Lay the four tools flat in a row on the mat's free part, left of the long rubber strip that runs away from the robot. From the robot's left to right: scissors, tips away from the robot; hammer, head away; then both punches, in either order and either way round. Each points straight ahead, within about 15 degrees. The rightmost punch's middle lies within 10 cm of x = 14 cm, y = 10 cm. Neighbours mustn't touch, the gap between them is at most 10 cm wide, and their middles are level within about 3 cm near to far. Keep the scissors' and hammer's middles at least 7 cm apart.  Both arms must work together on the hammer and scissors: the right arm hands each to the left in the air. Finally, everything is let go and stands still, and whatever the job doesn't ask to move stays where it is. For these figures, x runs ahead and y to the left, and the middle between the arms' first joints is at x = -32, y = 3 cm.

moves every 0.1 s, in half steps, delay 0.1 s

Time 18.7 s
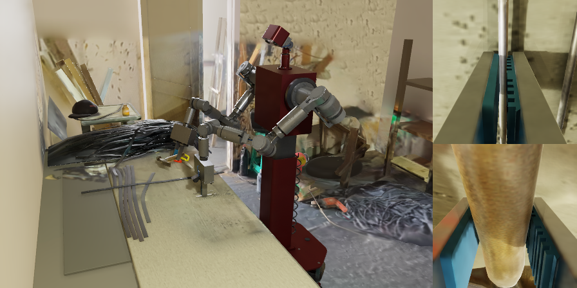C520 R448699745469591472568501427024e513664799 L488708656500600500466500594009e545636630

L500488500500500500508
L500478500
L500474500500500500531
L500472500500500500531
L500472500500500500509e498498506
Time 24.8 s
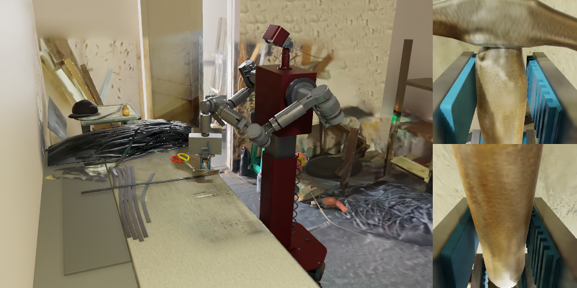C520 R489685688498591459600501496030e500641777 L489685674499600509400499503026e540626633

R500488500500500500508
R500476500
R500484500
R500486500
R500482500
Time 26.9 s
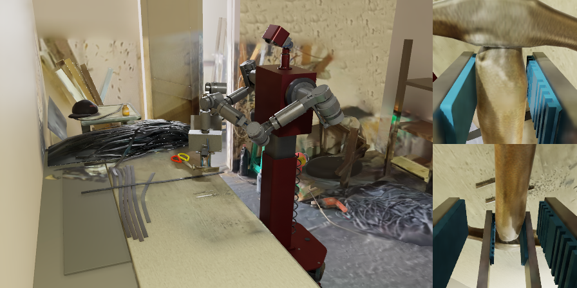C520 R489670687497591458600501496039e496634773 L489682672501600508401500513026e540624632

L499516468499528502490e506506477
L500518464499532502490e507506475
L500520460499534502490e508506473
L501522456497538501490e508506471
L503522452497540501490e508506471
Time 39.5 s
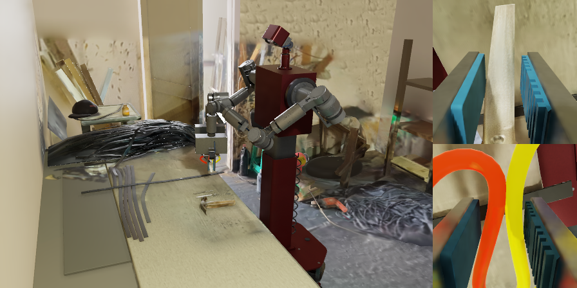C520 R493689720500600500600500509024e498640777 L495690687499600509400500492020e542632641

L500500500500500500481
R500500500500500500515
R500500500500500500515
R500490500500498500508
R500482500 Le505510508
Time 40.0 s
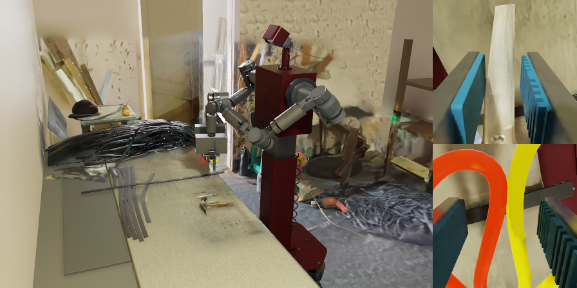C520 R493689720499600501600501508040e498639776 L495690687499600509400500492020e542633641

R501482498 Le505510508
R501480498 L502494501
R500474500 L501488498
R500472500 L500486500
R500472500 L500484500
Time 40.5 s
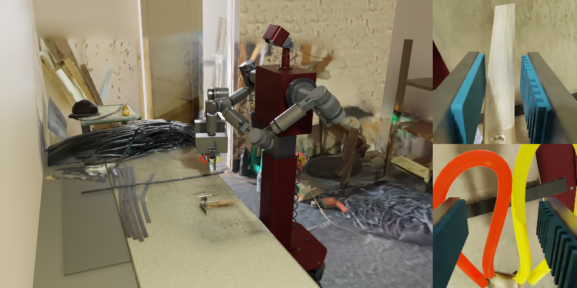C520 R493683720499600500600501509039e497636775 L496688687499600509400500491020e542633642

R501472498 L498484499
R501472498e505492487 L498484499
R500484500e505498491 L500492500
R502496501
hold
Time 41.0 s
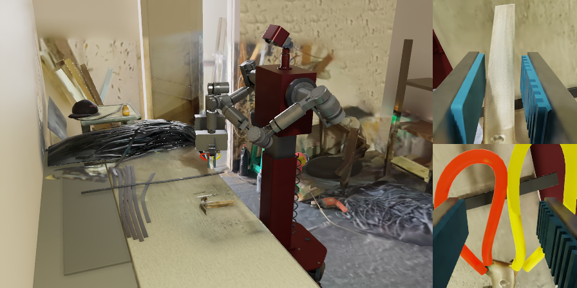C520 R493677720499600500600501509039e497634773 L496686687499600509400500491020e542631642

hold
L499500497e501502503
L498502493500504500490e501502498
L497506486498508499490e500500494
L497510480498510499490e500498489
L496512471498514499490e500500483
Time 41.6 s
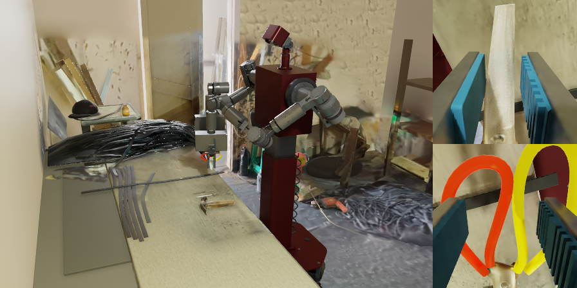C520 R493677720499600500600501509039e497634773 L495686685500600508400500496020e542631641

L494514464496518499490e501498481
L492516459496520499490e499496478
L492516452497522497490e500496477
L492516446499522497490e501496473
L492518442499524497490e503496469
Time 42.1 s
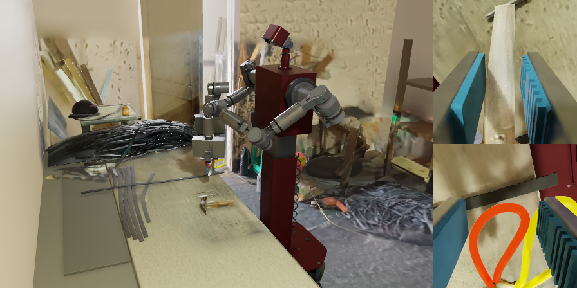C520 R493677720499600500600501509039e497634773 L494690674503600505401502515020e542631635

L491518437497528497490e501492468
L492516435499528497490e501492468
L493516431499528497490e504492465
L494516428499528497490e504490465
L496514424501530496490e505490463
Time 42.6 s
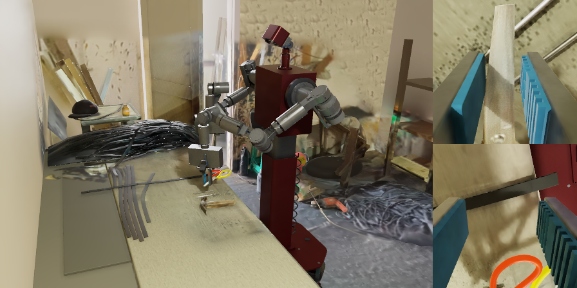C520 R493677720499600500600501509039e497634773 L491695655507600502410505543020e543628626

L497514422501530496490e507488464
L497510422501528498490e507488464
L497508420503530499490e509488463
L499508421503530499490e509486463
L501506422503528499490e509486465
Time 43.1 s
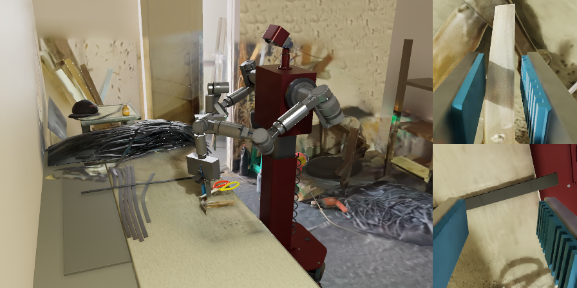C520 R493677720499600500600501509039e497634773 L491698634509600502427505568020e545625616

L502502424503526499490e510486467
L503500427502524501490e510486467
L505500429504524501490e512488466
L506500430504524501490e511488470
L505498434502522501490e510486474
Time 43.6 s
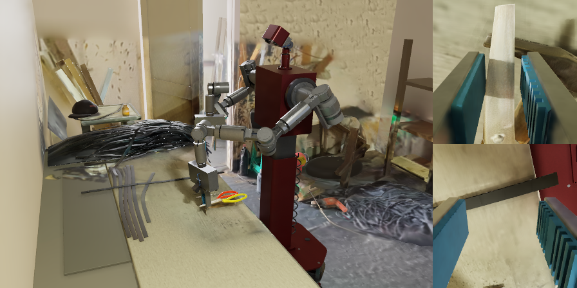C520 R493677720499600500600501509039e497634773 L492699615510600502446503584020e547621608

L507498439502520501490e508486477
L507496447504518501490e511490476
L507496451502516501490e509490480
L505496457501514503490e509492482
L505498463501512503490e511494483
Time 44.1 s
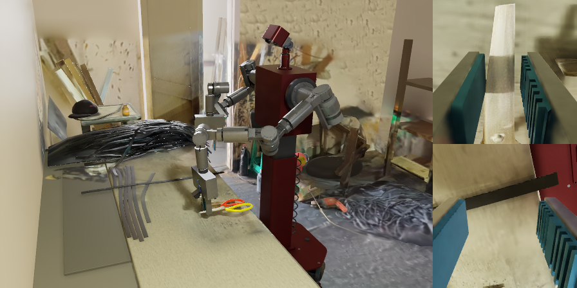C520 R493677720499600500600501509039e497634773 L493698601509600503461501592020e550618602

L507498470502510501490e507494488
L503498480500506500490e505496493
L502498488e504498495
Le503500497
hold
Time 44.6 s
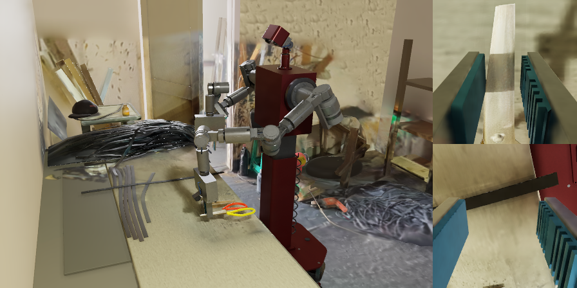C520 R493677720499600500600501509039e497634773 L494697596508600503465500594020e551617600

hold
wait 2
L500510500
L500518500
L499522502
L499524502
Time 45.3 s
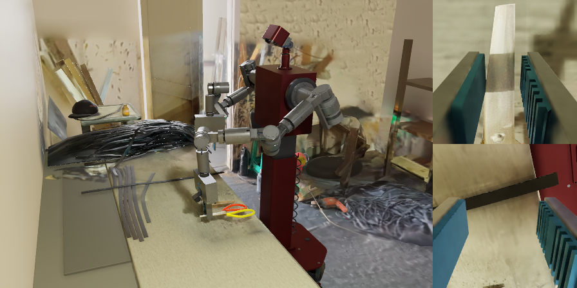C520 R493677720499600500600501509039e497634773 L494699596508600503465500594020e551618601

L500526500e501522509
L502526501e501522509
L501526503
L500524500
L500518500
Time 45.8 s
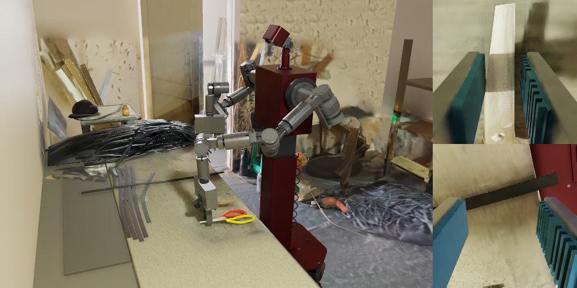C520 R493677720499600500600501509039e497634773 L494706596508600503465500594020e550621603

L502512501
L500506500500502500526
L500502500500502500526
L500488500500500500515
L500478500
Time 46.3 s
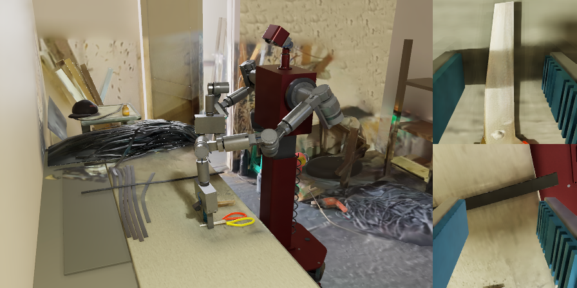C520 R493677720499600500600501509039e497634773 L494707596508600503466500594045e550622604

L500474500500500500529
L500472500500500500529
L500472500500500500509
L500474500
L500472500
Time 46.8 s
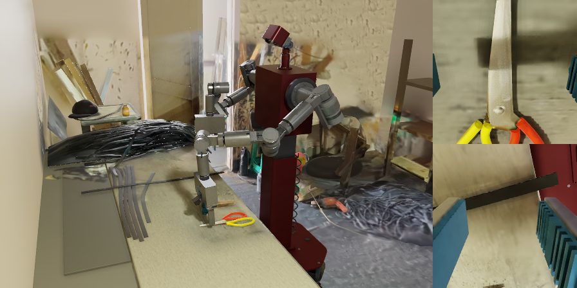C520 R493677720499600500600501509039e497634773 L494701596508600503466500594074e551620602

L500472500
L501472498e503500497
L500472500e503502499
L500474500
L500474500
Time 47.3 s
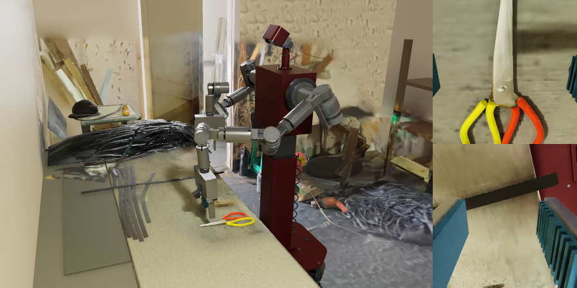C520 R493677720499600500600501509039e497634773 L494693596508600503466500594074e551619601

L500484500
L500494500
hold
hold
hold
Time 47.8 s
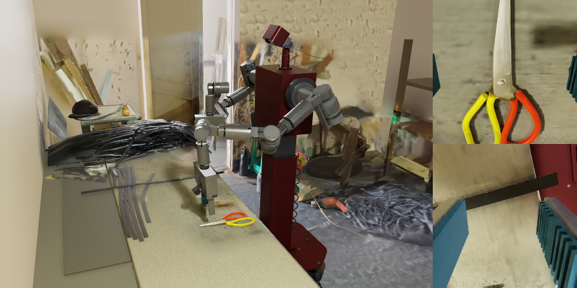C520 R493677720499600500600501509039e497634773 L494691596508600502467500594074e551618600

hold
hold
hold
hold
hold
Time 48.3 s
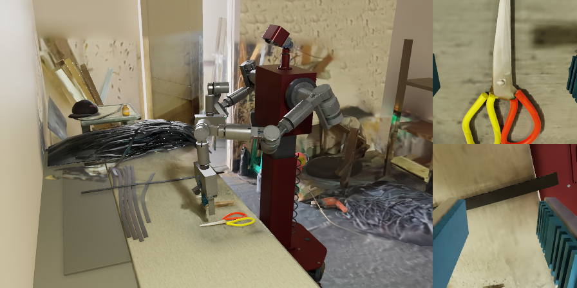C520 R493677720499600500600501509039e497634773 L494691596508600502467500594074e551618600

hold
hold
hold
hold
hold
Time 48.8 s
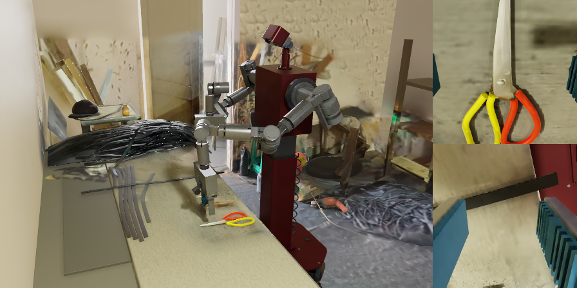C520 R493677720499600500600501509039e497634773 L494691596508600502466500594074e551618600

done
